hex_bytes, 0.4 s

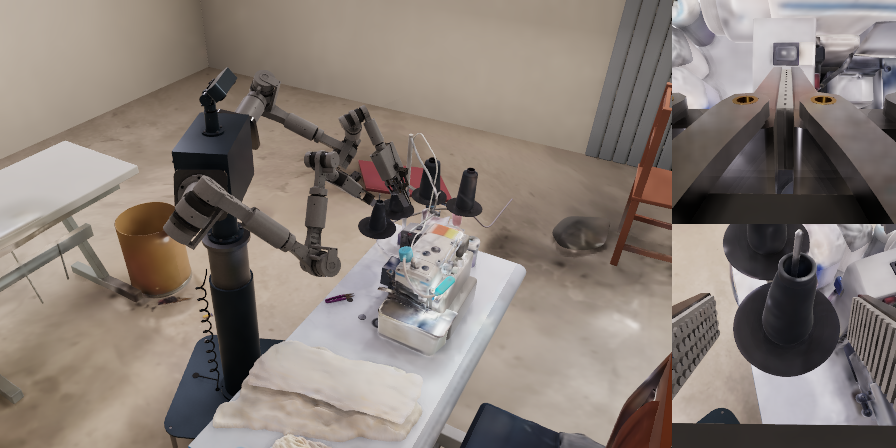R 94 1023 1643, 51 71 49, 70 0 -72, 66. L 231 1044 1657, 43 86 -26, -51 -1 -86, 0. Camera 1348, 0 56 83, 100 0 0

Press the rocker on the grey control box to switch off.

80080080080080080030794287AB1D800800800FEA
